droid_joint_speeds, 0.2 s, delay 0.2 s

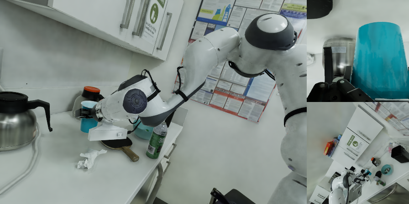R joints -22 39 52 -119 -129 130 125, 662 268 131, 85 -6 -52, 7 100 1, 80. Camera 48 544 411, 69 -69 -22, -63 -72 29

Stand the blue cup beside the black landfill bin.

[0.01, 0.01, -0.01, 0.01, -0.01, 0.00, 0.00, 0.09]
